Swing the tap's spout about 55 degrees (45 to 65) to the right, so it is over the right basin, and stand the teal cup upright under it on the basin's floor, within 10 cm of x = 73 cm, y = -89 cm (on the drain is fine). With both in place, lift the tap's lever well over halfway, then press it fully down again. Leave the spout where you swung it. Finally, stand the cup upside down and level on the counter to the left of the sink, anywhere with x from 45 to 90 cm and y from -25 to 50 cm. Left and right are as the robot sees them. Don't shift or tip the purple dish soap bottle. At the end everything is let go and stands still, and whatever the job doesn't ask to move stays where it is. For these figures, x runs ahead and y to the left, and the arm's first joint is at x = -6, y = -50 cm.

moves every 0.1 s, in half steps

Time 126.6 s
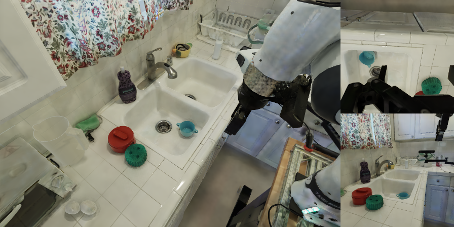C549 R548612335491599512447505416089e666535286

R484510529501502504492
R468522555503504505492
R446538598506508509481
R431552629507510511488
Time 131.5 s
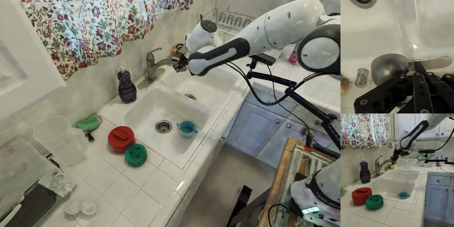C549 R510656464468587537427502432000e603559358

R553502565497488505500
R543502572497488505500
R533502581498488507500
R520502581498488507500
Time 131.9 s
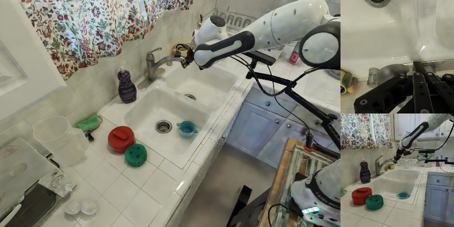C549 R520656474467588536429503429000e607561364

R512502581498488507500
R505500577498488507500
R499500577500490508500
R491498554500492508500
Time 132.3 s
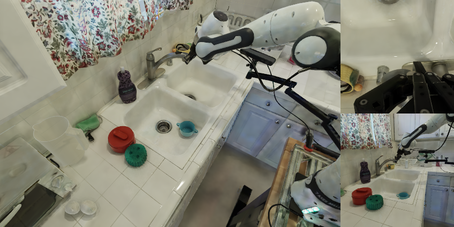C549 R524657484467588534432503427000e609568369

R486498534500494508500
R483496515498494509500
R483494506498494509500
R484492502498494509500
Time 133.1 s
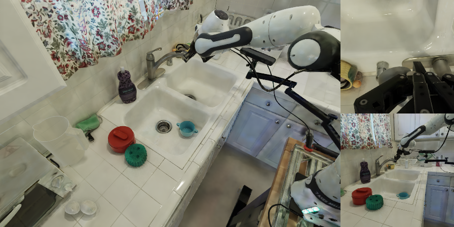C549 R522656487463587533434500425000e609571371

hold
hold
hold
hold
R511496470500500500514
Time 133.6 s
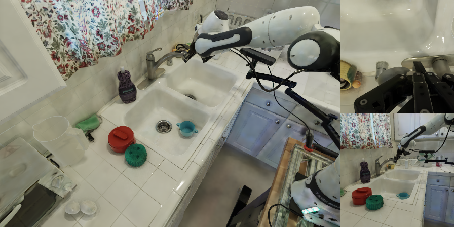C549 R522656488463587533434500425000e609571371

R524494440498500499505
R531506391493500487510
R541516350486502479500
R532534323481502466509
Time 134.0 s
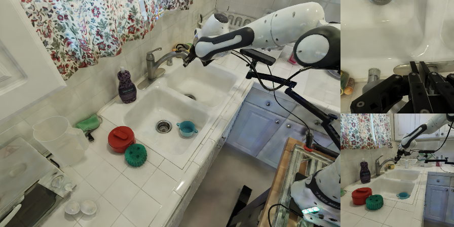C549 R521659477464589529435499424010e609566368

R526548314477506456506
R521562320477506450510
R517568331479508450505
R515576344482506451509
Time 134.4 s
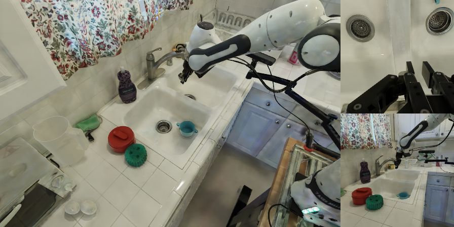C549 R518669450483597515436501423020e603560360

R515580354484506454500
R512584365487506458507
R507588372488506462500
R505598379491506465506
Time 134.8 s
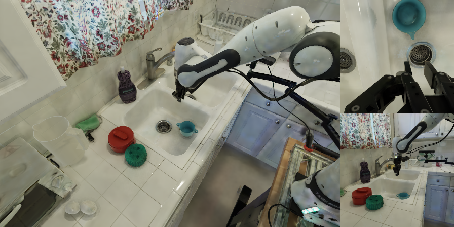C549 R515681429499600505437503423027e596561356

R502602386494506467500
R510618407497504470505
R515630428499504471500
R528644464503504479500
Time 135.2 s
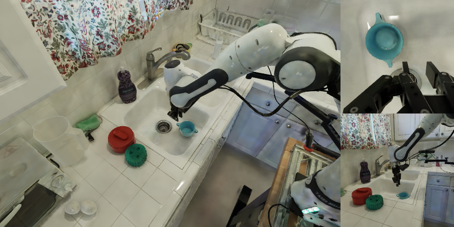C549 R512701408512599497438505422032e587570354

R535654493506504484500
R537642516510504489500
R535626524510504491500
R525578527511504493500
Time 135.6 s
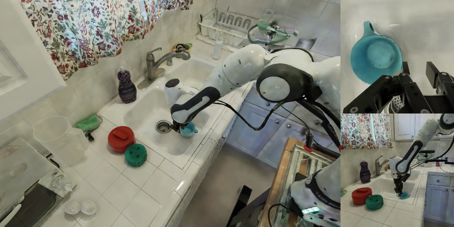C549 R516721406515599495437506422032e582581357

R515534525511502493500
R510502522511502493500
R509486520511502493500
R513484517511502493500
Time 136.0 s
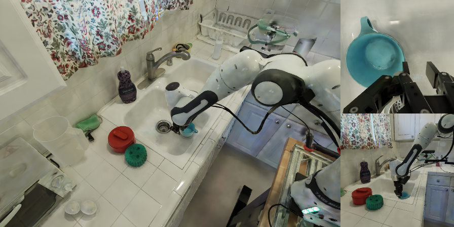C549 R515727407515599496437506423032e581586358

R517486512510502491500
R518488508508502492500
R515490502505502495500
R512490499
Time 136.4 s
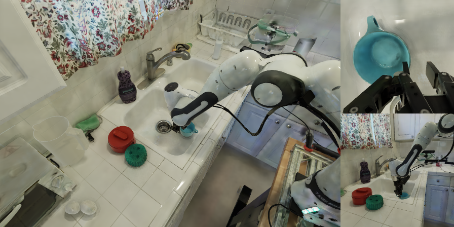C549 R516726409517598500437511423032e580585357

R510492498
R511496495
R509498496
R507500494
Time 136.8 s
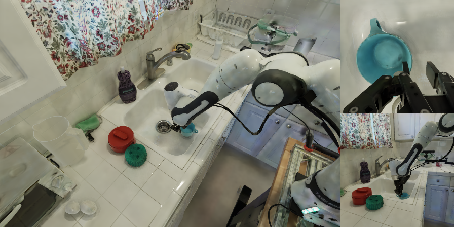C549 R517725409518598500437512424032e580584357

R503502495
R500502498
hold
R494502501
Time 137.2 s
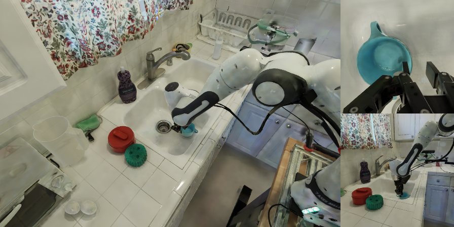C549 R518725408519598499437512424032e581584357

R495502503
R496502501
R496502501
hold
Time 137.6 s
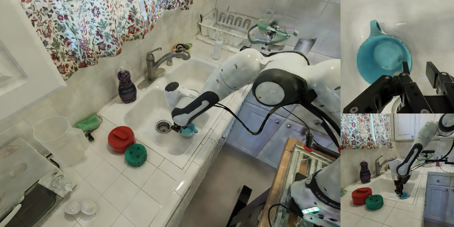C549 R518725409518598500436511424032e581584357

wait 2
R503522503
R506542509
R508556508
R506564509
R504562509
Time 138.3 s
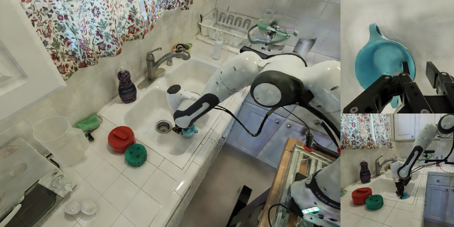C549 R520731408518598499436511424032e581587358

R499558511
R493540514
R490526517
R488514517
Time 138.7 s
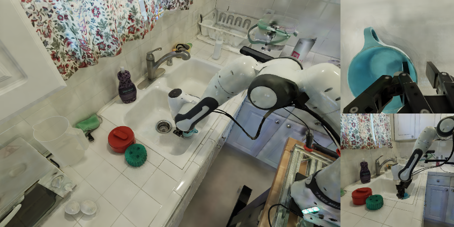C549 R521736408517598498436510424032e580590359

R488510517
R490510517
R493510512
R496510507501498498468
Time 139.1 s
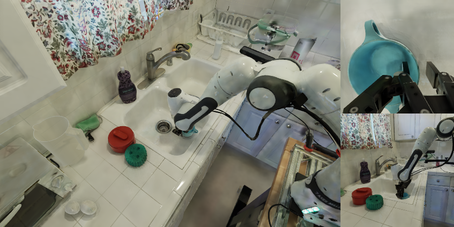C549 R520736410517599499436510424032e580591359

R499508502501498498468
R500502500499498496469
R501498498500498498485
R501496498
